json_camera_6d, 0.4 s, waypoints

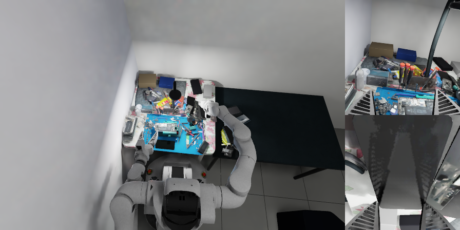R 260 -105 1612, -3 -20 98, -100 3 -2, 64. L -150 117 1271, 13 -63 77, 98 -1 -18, 89. Camera 1399, 1 -48 -87
{"right": {"position": [0.260, -0.105, 1.612], "rotation": [0.028, 0.979, 0.203, -0.999, 0.032, -0.020], "gripper": 0.064}, "left": {"position": [-0.150, 0.117, 1.271], "rotation": [-0.118, -0.778, -0.617, 0.984, -0.009, -0.177], "gripper": 0.089}}

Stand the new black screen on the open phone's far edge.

{"right": {"position": [0.261, -0.106, 1.587], "rotation": [-0.083, 0.983, 0.166, -0.997, -0.081, -0.015], "gripper": 0.059}, "left": {"position": [-0.096, 0.084, 1.311], "rotation": [0.094, -0.777, -0.622, 0.977, 0.193, -0.095], "gripper": 0.073}}
